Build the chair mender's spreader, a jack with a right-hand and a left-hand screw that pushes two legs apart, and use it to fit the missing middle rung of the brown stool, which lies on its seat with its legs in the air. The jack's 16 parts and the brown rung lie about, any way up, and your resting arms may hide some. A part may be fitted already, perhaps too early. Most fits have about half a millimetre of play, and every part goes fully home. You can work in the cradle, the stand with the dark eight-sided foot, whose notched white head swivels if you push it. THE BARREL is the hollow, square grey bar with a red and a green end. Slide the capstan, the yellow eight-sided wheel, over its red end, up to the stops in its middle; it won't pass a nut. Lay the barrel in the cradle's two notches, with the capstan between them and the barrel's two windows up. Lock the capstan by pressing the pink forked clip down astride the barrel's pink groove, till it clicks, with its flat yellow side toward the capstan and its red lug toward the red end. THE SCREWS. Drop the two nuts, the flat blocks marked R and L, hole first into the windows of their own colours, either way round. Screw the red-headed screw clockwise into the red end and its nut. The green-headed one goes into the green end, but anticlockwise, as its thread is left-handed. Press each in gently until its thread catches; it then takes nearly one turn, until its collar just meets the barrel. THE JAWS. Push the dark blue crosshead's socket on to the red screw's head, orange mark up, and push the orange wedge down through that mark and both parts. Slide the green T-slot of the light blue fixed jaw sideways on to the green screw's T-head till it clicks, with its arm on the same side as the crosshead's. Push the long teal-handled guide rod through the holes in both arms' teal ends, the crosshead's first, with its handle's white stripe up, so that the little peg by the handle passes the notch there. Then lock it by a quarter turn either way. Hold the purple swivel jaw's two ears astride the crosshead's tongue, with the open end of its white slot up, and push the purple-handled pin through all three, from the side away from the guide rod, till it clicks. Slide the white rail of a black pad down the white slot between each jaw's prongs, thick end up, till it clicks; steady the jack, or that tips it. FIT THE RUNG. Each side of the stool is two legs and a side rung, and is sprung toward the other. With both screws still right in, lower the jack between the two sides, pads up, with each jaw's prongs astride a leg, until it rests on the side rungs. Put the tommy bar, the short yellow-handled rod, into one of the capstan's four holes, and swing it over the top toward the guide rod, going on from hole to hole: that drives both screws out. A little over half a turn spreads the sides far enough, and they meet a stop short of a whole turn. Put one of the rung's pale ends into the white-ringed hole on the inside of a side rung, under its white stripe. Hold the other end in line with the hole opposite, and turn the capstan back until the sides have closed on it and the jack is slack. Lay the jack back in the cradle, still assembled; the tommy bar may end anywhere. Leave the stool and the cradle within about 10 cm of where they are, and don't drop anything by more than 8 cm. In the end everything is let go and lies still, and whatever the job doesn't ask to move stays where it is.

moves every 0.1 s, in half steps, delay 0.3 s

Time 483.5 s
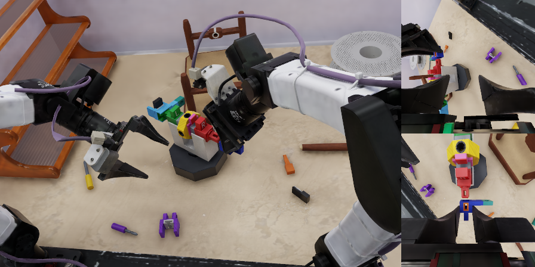C547 R491646379448579534564510576030 L456642369577555467437555445077

R494494501506498501490
R494492501506498503490
R494492501
R494494501
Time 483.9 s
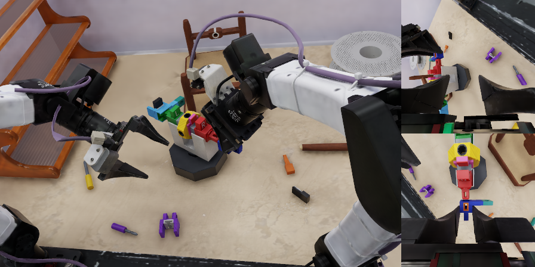C547 R491646380448578535564508577030 L456642369577555467437555445077

R496496499
hold
R501502496
R501504496
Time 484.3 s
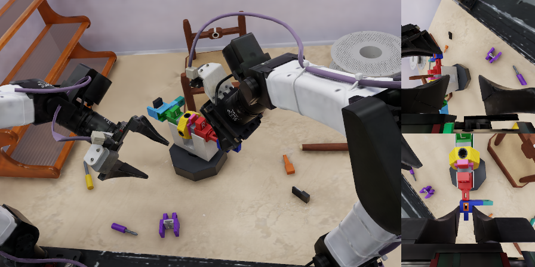C547 R490645380448577536563507577030 L456642369577555467437555445077

R501504496
R501504496
R501504496
hold
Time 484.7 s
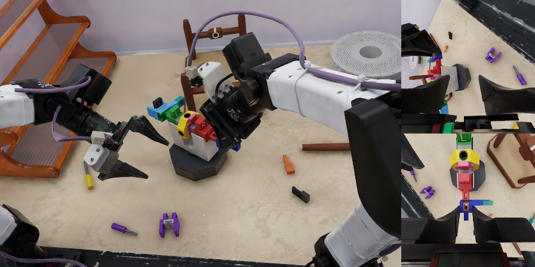C547 R490644380447577537563507577030 L456642369577555467437555445077

hold
hold
hold
R500500500502500500490
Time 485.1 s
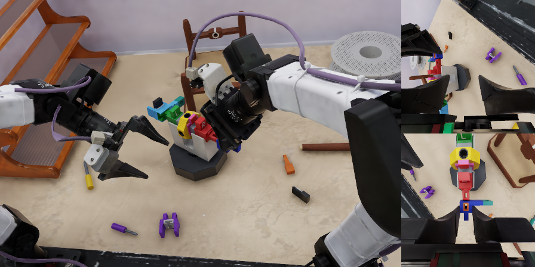C547 R490645380447577536563507577030 L456642369577555467437555445077

R504502501504500503490
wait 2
R499496506
R499498506
R501498504
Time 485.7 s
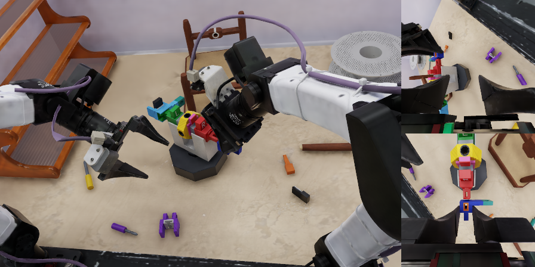C547 R490646379447576536563507578030 L456642369577555467437555445077

hold
hold
R504500503
R503500505
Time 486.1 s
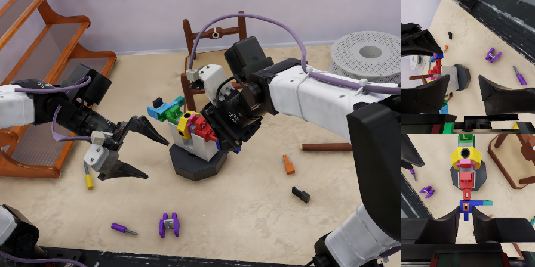C547 R490645380446576537562506578030 L456642369577555467437555445077

R504500503
hold
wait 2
R498500502
R495498503498500502490
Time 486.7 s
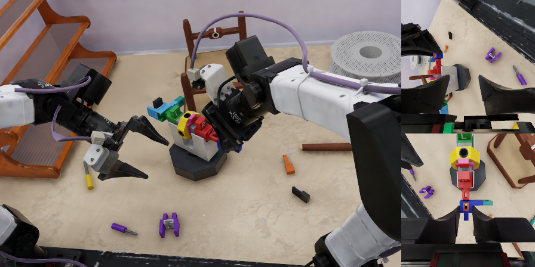C547 R490645380446575537563506578030 L456642369577555467437555445077

R495498505
R493498507496500501490
R492498509494502501490
R490498508493502503490
R491498504491502502490
R491500502491502502490
R493498503491502502490
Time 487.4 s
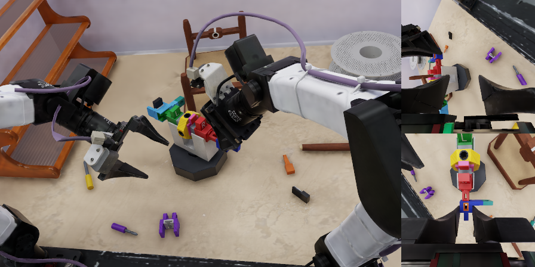C547 R490645381445575537562507578030 L456642369577555467437555445077

R496500501491502502490
R498500500494502501490
R498500498494504501490
R498500498494504501490
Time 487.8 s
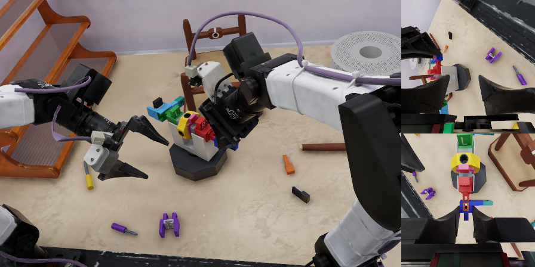C547 R489645381445575535562509578030 L456642369577555467437555445077

R494500499
R489500502496500499490
R487500504
R487500506
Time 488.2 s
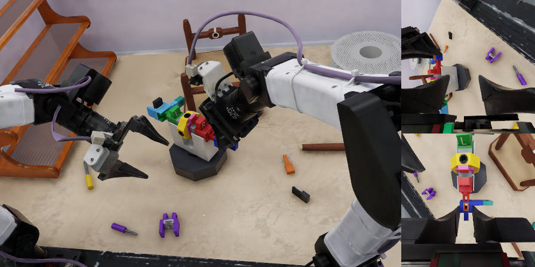C547 R489645381445576534562510578030 L456642369577555467437555445077

R489500506
R488498508
R486498508
R486500510
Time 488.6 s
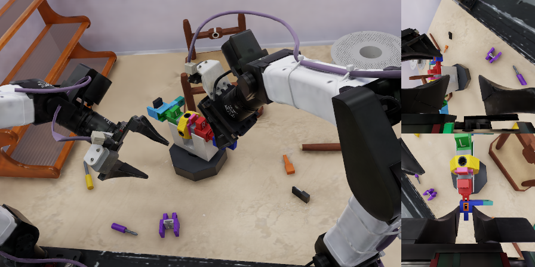C547 R488645382445576533563512577030 L456642369577555467437555445077

R486500510
R486500510
R486498510
R486498512
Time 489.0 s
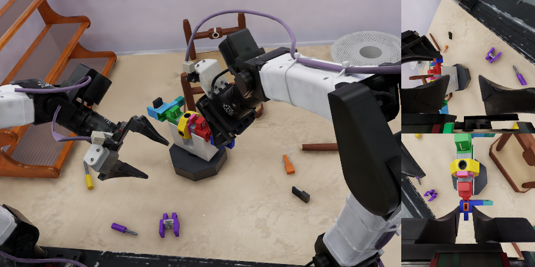C547 R487645383444577532562513577030 L456642369577555467437555445077

R488498510
R490500508
R493500507
R493498507
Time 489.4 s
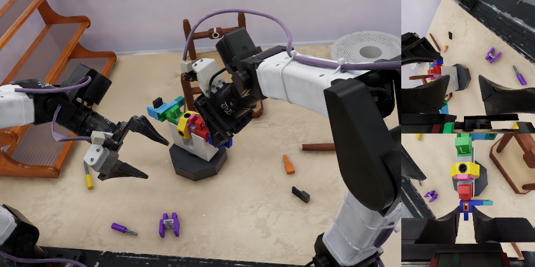C547 R486645384444577532562513577030 L456642369577555467437555445077

R493498505
R493500505
R495500505
R495498505
R495498505
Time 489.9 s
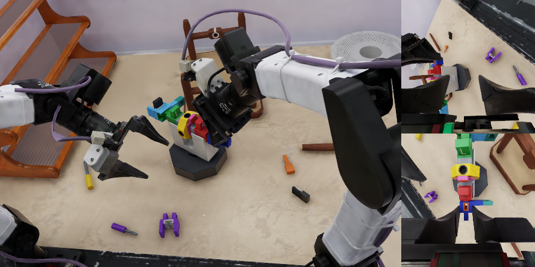C547 R485645384444577532562513577030 L456642369577555467437555445077

R495498505
R495498505504500501518
R495498505504500501518
R495498505504500501516
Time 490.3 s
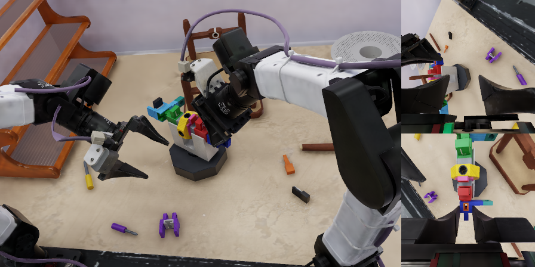C547 R485645384445577532563512577030 L456642369577555467437555445077

R499500504
R501500506
R501500506
R501500504
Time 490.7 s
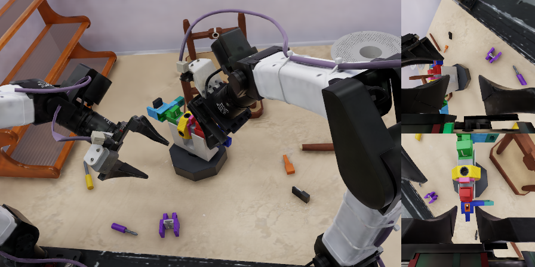C547 R484645384445577533562512577046 L456642369577555467437555445077

R501500504
R499500504
R499500504
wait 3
R506484501
R512466500
R519450497
R521434494
R545416498504514501500
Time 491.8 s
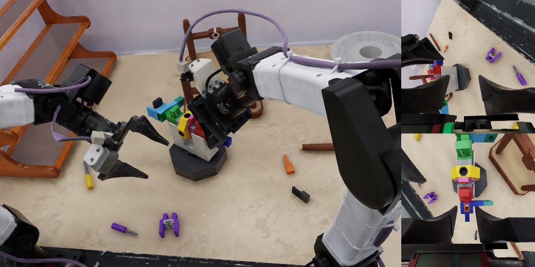C547 R485645384445577533563511577046 L456642369577555467437555445077

R565410498506526499500
R587440490503540496494
R599474484499548494494
R597522479495550495495
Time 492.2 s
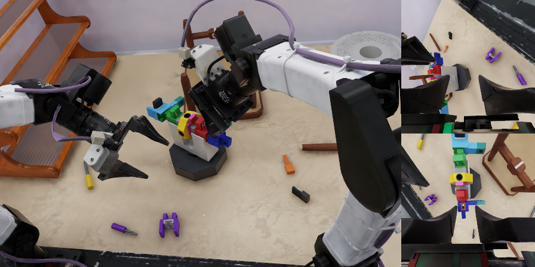C547 R487637388445574540565508575046 L456642369577555467437555445077

R596564475493550495500
R577566478491540494500
R566564484496538497500
R561558489502536498500
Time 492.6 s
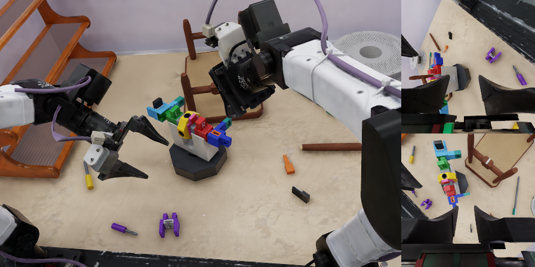C547 R499631390454570555579503561041 L456642369577555467437555445077

R564568483504538501500
R567572480504538501500
R562570483506536501500
R558566482506534501500
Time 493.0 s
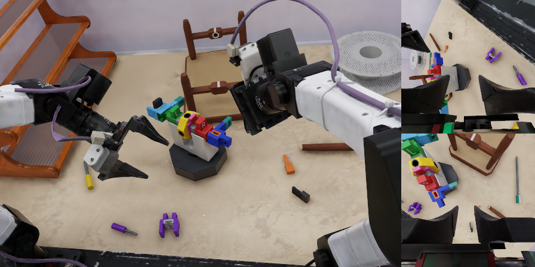C547 R508643388465570562588502547041 L456642369577555467437555445077

R543546488504526501500
R539536487504524501500
R533528488504520501500
R534534480500520500500
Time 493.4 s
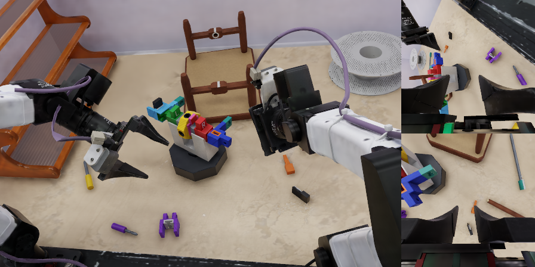C547 R516655385474568569594501534041 L456642369577555467437555445077

R533534478498518500500
R530530481496516499500
R526526480496514499500
R524524482496514499500
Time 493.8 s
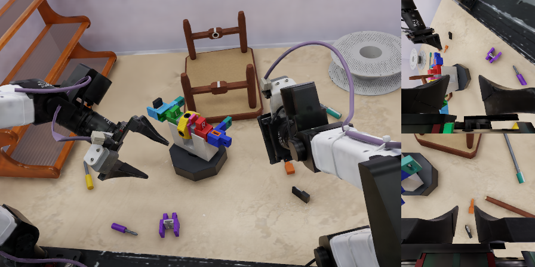C547 R519659384479565573596501527041 L456642369577555467437555445077

R522524480494512499500
R524526478494512499500
R524524480494512499500
R520522479492510499500
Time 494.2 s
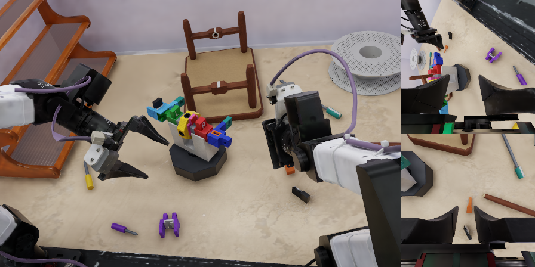C547 R521662384482563576597501523041 L456642369577555467437555445077

R515516482492510499500
R513514484492508499500
R513514482490508498500
R512516480490506498500
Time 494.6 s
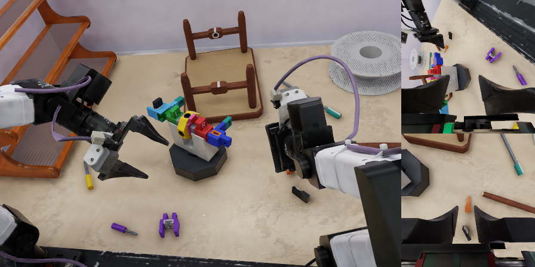C547 R522663383484562577598501520041 L456642369577555467437555445077

R512518478488506498500
R510518477488504498500
R510518479488504498500
R507516483490502500500
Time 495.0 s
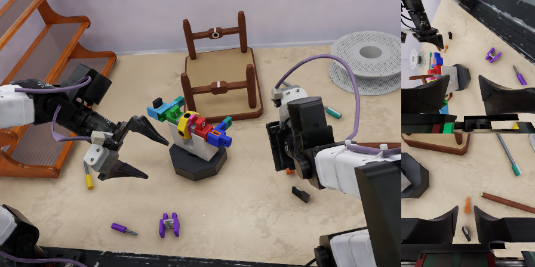C547 R523663383485561578598500519041 L456642369577555467437555445077

R504512489492502499500
R501506494
hold
hold
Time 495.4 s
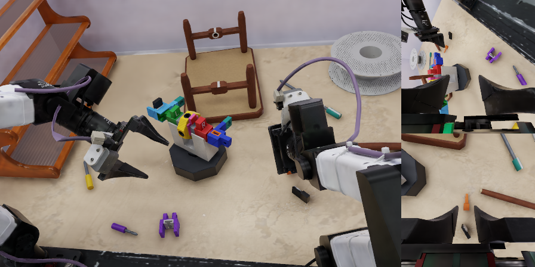C547 R524665381487564576599501517041 L456642369577555467437555445077

R497496504
R497496504
R497496504
R497496504
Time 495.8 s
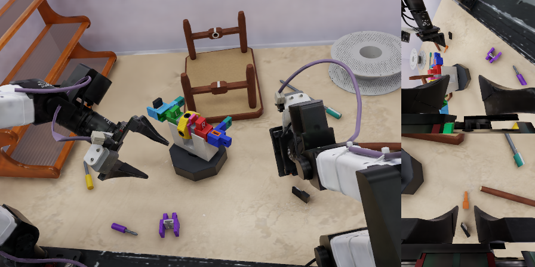C547 R525665380488566574599500516041 L456642369577555467437555445077

R499496504
R499496504
R499496504
R499496504
R499496504
R499496504
R499496504
R499496504
R497508504502502500500
R495516503
R495524503502504502500
R494532497
R497532493
R497528495
R499526496
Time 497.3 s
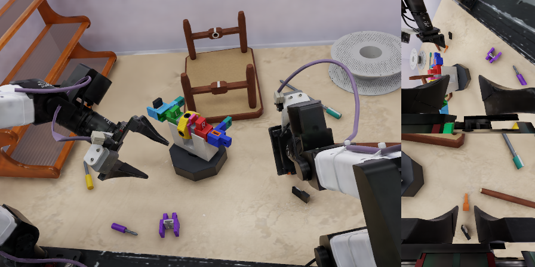C547 R524666382488564576599500515041 L456642369577555467437555445077

R499530494
R499524494
R499518494
R499512494
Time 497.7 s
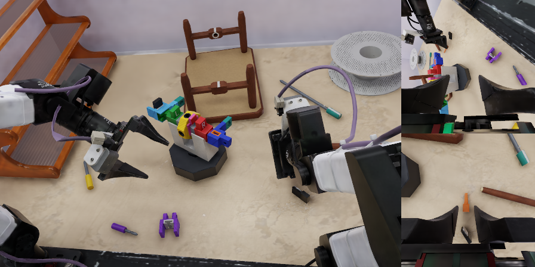C547 R524669382489564576599501514041 L456642369577555467437555445077

R499512492
R500514490
R500514490
R499510494
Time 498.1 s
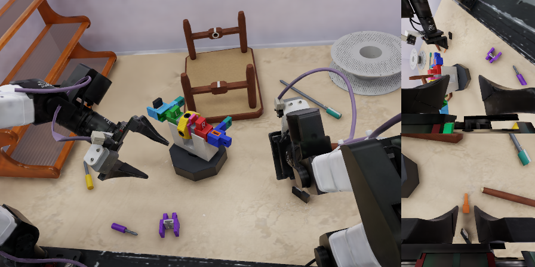C547 R524670382488563576599501514041 L456642369577555467437555445077

R498504498
hold
hold
hold
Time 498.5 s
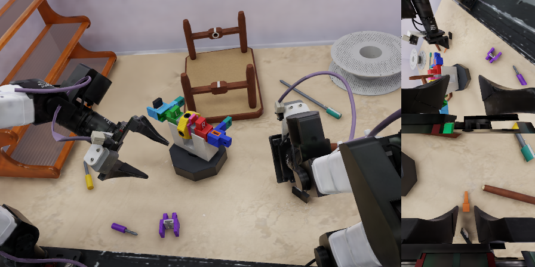C547 R524672381489565575599501514041 L456642369577555467437555445077

R500500500500502498467
R500500500500502498467
R500500500500502500477
R502500500500502500491
R502500500500500500491
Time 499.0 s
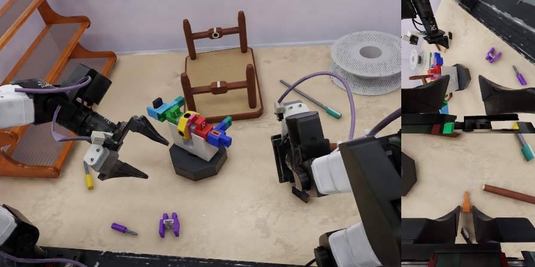C547 R524672381489565575599501514024 L456642369577555467437555445077

R502500500500500500491
R502484500
R502470500
R502454500
R499440504
R499452506
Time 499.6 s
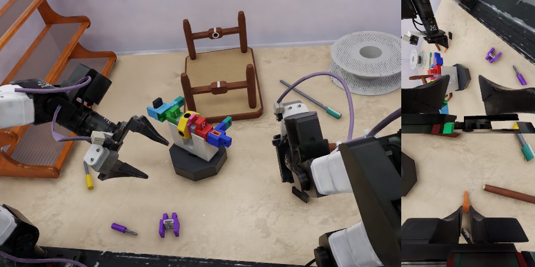C547 R524672381489565575599501513017 L456642369577555467437555445077

R500474502
R501494496
R501496496
R500492502
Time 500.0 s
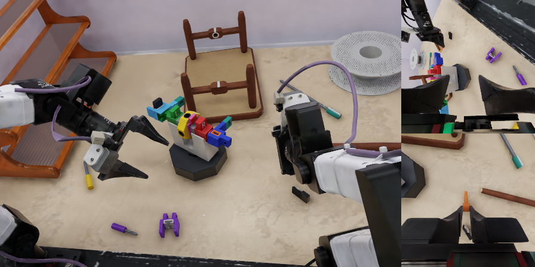C547 R524665381489563577599501513017 L456642369577555467437555445077

R499490504
R499488506
R499488506
R499492504
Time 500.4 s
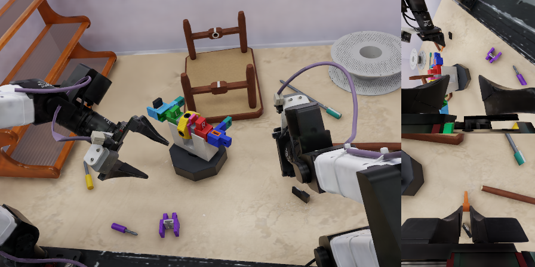C547 R524666380489565575599501513017 L456642369577555467437555445077

hold
hold
hold
hold
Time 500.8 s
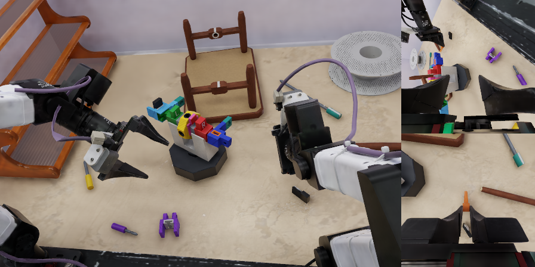C547 R524665381489565575599501513017 L456642369577555467437555445077

hold
hold
hold
hold
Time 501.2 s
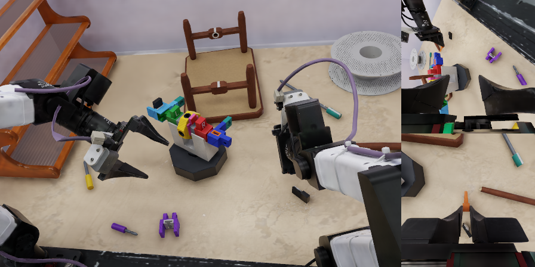C547 R524665381490565575599501513017 L456642369577555467437555445077

R497490504499492494490 L513482519496498499500
R495480505498484487490 L525462539494494499500
R493470507495478481490 L538444558491492496500
R492480501495480485490 L534452547491492496500
R491488492491478482490 L531456544488490498500
R490494486488476479490 L528458546484488499500
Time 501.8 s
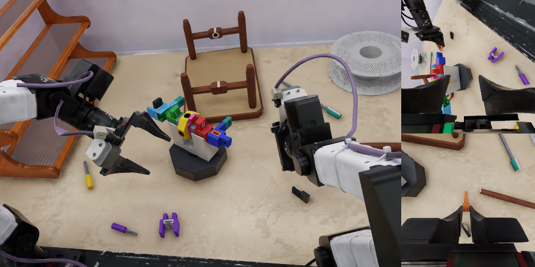C547 R524662382489565575599498516017 L458640372577555467438555444077

R486490487486474475490 L536448559482488497500
R485492491489478480490 L528458548486490497500
R486496489489478480490 L526460547484490497500
R488504486486478477490 L526460547482490499500
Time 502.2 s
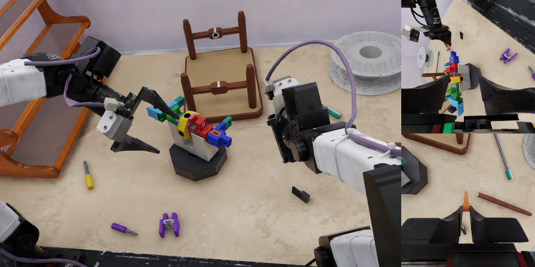C547 R524657384488566574596490525017 L464632379579552468441555441077

R486500487485474473490 L534448561480488496500
R488502490488480477490 L525460549484490497500
R492502488488480475490 L524462547482488499500
R494504487487482473490 L525462549480490498500
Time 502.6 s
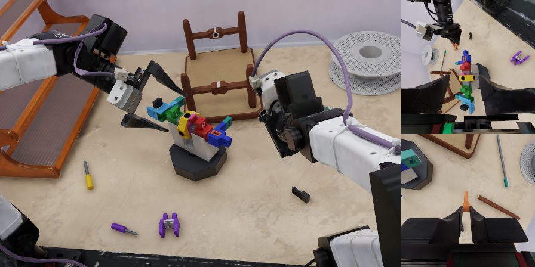C547 R521653384485569571592483536017 L470625387582549469444554437077

R492498490487478471490 L533452565480488496500
R493500493488482475490 L523464553484490497500
R496504489488482475490 L519468550480490498500
R496504487487482473490 L523468551478490498500
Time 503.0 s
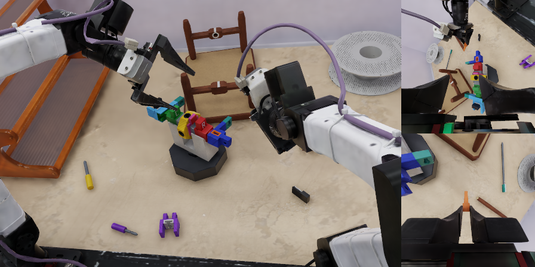C547 R518650384484572568585476546017 L475618396584546471448552432077

R490500488487478469490 L532456567476488496500
R494502491488482475490 L521470553480490498500
R492500488487478469490 L507486530484492501500
R492496488486474465490 L495500507487494502500
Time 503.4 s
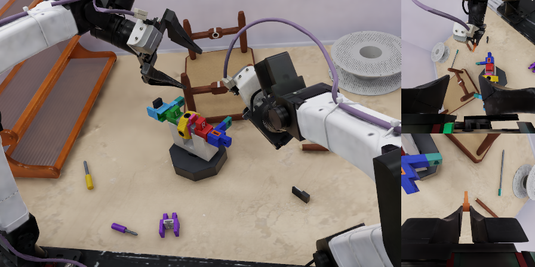C547 R517648385484575565578469555017 L480612405586542472452549427077

R482490489485466459490 L494502501489496502500
R481488490486464455490 L495500503494498501500
R484490487484462452490 L495500503
R488492486483462450490 L495500503
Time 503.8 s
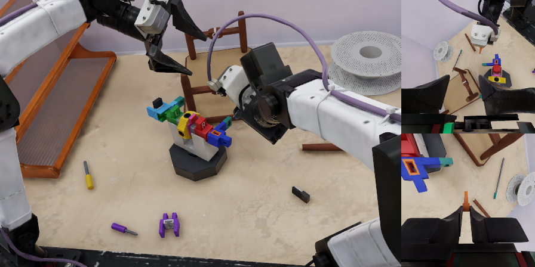C547 R513644385485578561567463564017 L483609410587540472455545423077

R489492484483462450490 L497498506
R491492484483462450490 L499498504
R489494482483462448490
R491494484483462448490
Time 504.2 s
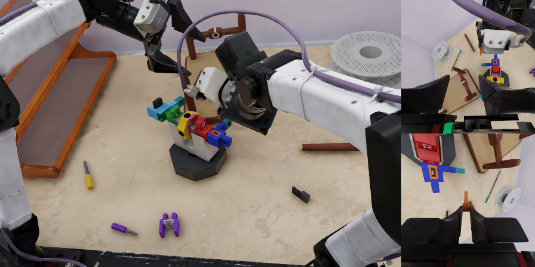C547 R508639386487582556546455577017 L482610409587540472455543422077

R491494484483462448490
R491494484485462448490
R491492484485462446490
R491494484485460446490
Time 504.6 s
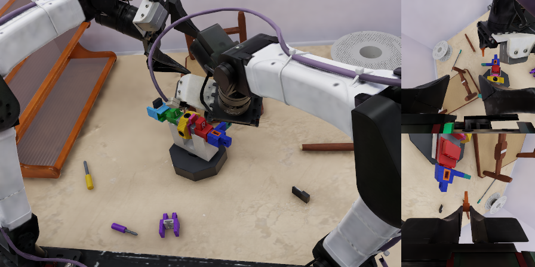C547 R503635386492586550521452585017 L482609410588539472456543422077

R490494486485460446490
R493494484485460446490
R493494484486460445490
R490494486486460445490
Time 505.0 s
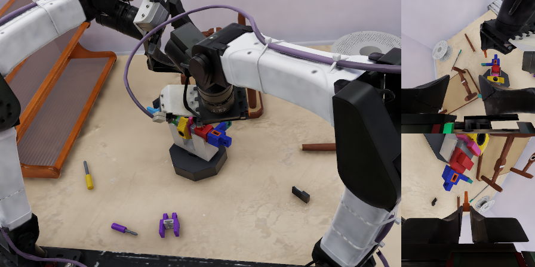C547 R499632386499589546495454589017 L482609410588540472456543421077

R490496486486460445490
R492496486486460443490
R492498486486460443490
R492498486488460443490
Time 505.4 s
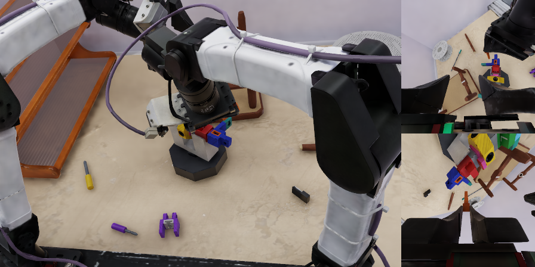C547 R494629386506590543470460587017 L482609410588540472456543421077

R492502488488460445490
R494506487489462447490
R500506490490468453490
R502510490491474458490
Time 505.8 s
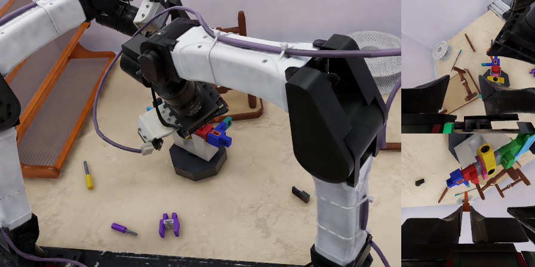C547 R489627385515590542447472580017 L482609410588540472456543421077

R504512491493478460490
R502516490495480462490
R500518490494478464490
R501516492494482466490
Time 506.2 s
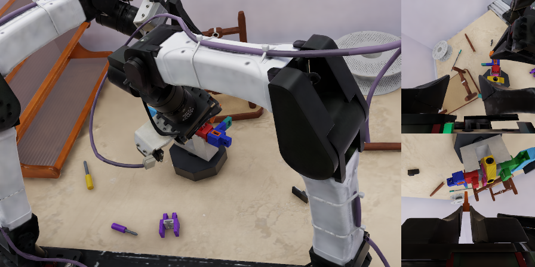C547 R486627385521588542433482572017 L482609410588540472456543421077

R507512493495486471490
R512510492496492475490
R514508492498494479490
R514506490498496479490
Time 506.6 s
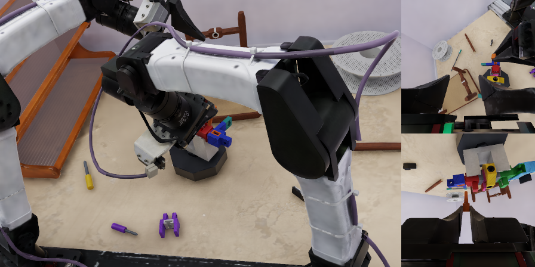C547 R484629385524587542426488566017 L482609410588540472456543421077

R514506490498496479490
R512506492497496483490
R509506494498498487490
R509502498499500494490
